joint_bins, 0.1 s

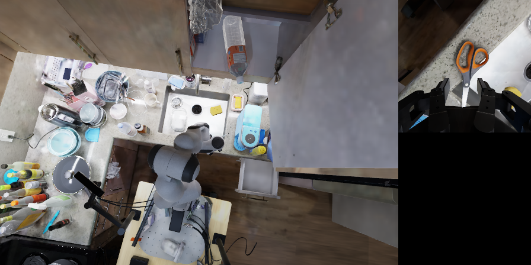R joints 28 16 -40 -156 66 167 102, 351 -153 106, 11 0 -99, 67 74 8, 43. Camera 162 -82 1532, 17 4 -99, 21 -98 0

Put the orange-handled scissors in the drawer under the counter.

132 130 125 129 124 126 137 129
